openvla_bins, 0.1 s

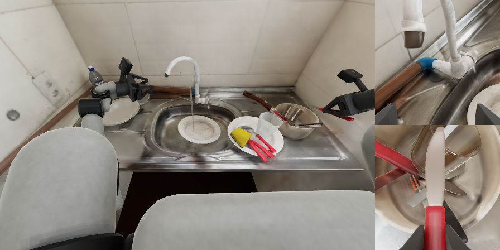R 515 -56 526, -15 16 98, 96 -20 18, 13. L -164 -172 603, 78 -31 54, 58 69 -44, 50. Base. Camera 523, -1 -70 -72

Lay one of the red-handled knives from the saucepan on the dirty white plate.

128 128 128 128 128 128 0 127 125 127 127 129 126 139 128 128 128
